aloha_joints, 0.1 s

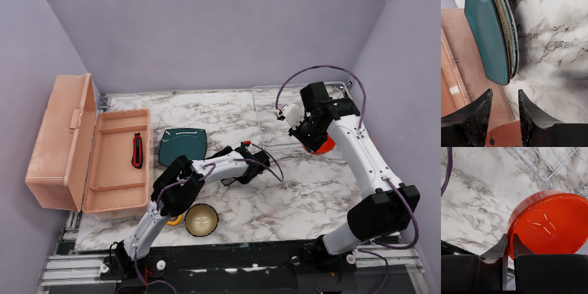R joints 11 88 90 -73 1 -37, 304 -270 209, 32 5 -95, 70 -68 20, 6. L joints -57 133 102 -65 -58 -13, 338 62 68, 68 53 -51, -34 -38 -86, 32. Camera -154 17 924, 55 -1 -84, -3 -100 -1
[-0.988, 2.328, 1.782, -1.139, -1.016, -0.226, 0.36, 0.187, 1.535, 1.575, -1.278, 0.026, -0.643, 0.07]

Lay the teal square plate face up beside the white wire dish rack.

[-0.977, 2.357, 1.733, -1.114, -1.061, -0.198, 0.35, 0.188, 1.535, 1.575, -1.279, 0.026, -0.643, 0.00]
